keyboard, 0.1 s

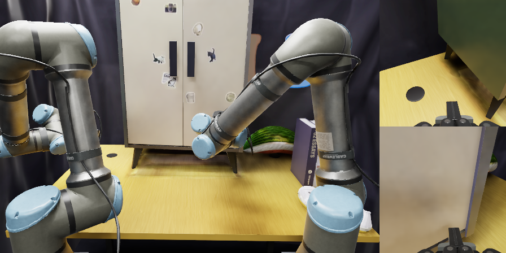R 189 404 1134, 50 47 73, 83 0 -56, 0. L -422 393 1188, 39 50 77, 89 0 -45, 1. Camera 582, 0 28 96, 100 -1 0

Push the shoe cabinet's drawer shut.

R> a2 f1 s2 L> x1
